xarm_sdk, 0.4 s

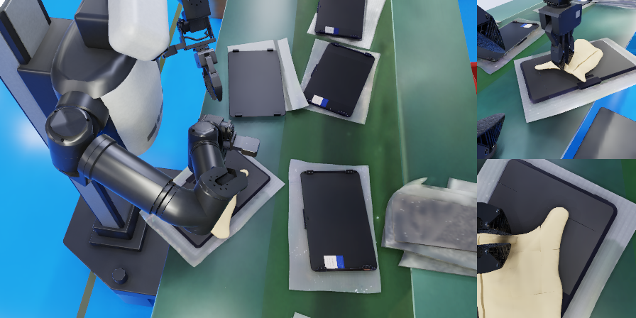R 244 10 49, 2 -1 -100, -13 -99 1, 9. L 210 208 172, 35 -61 -71, -35 61 -71, 80. Camera 404 -660 1242, -7 52 -85, 99 14 0
right.set_servo_cartesian([244.0, 9.9, 49.0, 179.6, -1.1, -7.3])
right.set_gripper_position(83)
left.set_servo_cartesian([210.1, 208.4, 171.9, -134.9, 0.2, -150.3])
left.set_gripper_position(738)

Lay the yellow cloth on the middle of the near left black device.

right.set_servo_cartesian([245.7, 18.0, 46.8, 179.7, -1.1, -7.3])
right.set_gripper_position(0)
left.set_servo_cartesian([210.0, 208.1, 172.1, -134.9, 0.3, -150.3])
left.set_gripper_position(735)
